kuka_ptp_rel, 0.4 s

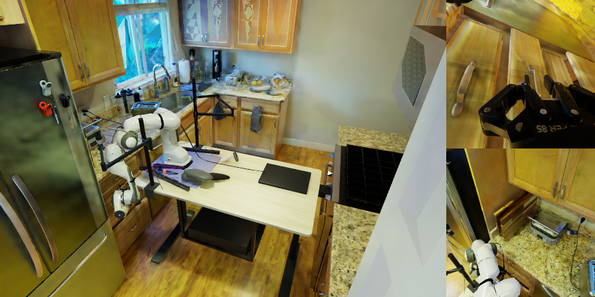R joints 62 85 11 -87 -60 90 69, 259 245 -244, 51 -82 -25, -41 3 -91, 29. Camera -1023 1468 1090, 32 -80 -50, -93 -38 0

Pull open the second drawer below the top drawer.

PTP_REL {A1 0.10, A2 -0.04, A3 -0.10, A4 -0.21, A5 -0.13, A6 0.19, A7 -0.03}
GRIP(30.0)
